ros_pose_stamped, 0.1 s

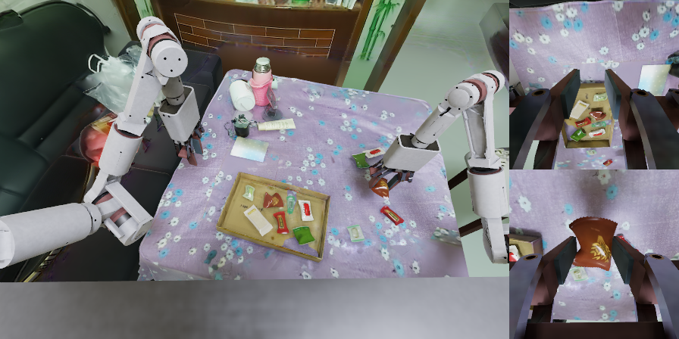R 454 -373 114, 0 0 -100, -16 -99 0, 41. L 498 145 198, 1 -1 -100, 95 -30 1, 30. Base. Head 0 57. Camera 117 1 716, 54 -2 -84, -1 -100 1
right_pose: {position: {x: 0.4536, y: -0.3726, z: 0.1142}, orientation: {x: -0.997, y: 0.083, z: 0.000, w: 0.001}}
right_gripper: {position: 0.0415}
left_pose: {position: {x: 0.4978, y: 0.1449, z: 0.1975}, orientation: {x: 0.806, y: 0.592, z: -0.001, w: 0.006}}
left_gripper: {position: 0.0299}
base: {forward: 0.0000, left: 0.0000, turn_left: 0.000}
head: {pan: 0.000, tilt: 1.000}

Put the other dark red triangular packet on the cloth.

right_pose: {position: {x: 0.4518, y: -0.3721, z: 0.1085}, orientation: {x: -0.996, y: 0.090, z: 0.000, w: 0.003}}
right_gripper: {position: 0.0374}
left_pose: {position: {x: 0.4978, y: 0.1452, z: 0.1974}, orientation: {x: 0.805, y: 0.593, z: -0.001, w: 0.006}}
left_gripper: {position: 0.0304}
head: {pan: 0.000, tilt: 0.999}
